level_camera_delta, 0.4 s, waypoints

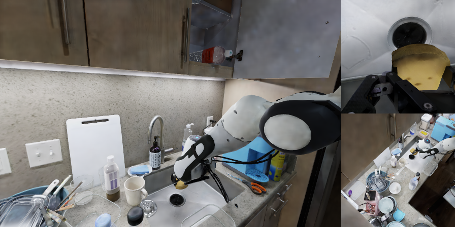R 74 562 698, -16 94 31, -91 -2 -40, 68. Camera 540, 1 21 98, 100 -3 0

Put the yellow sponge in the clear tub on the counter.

R410381401501485498460
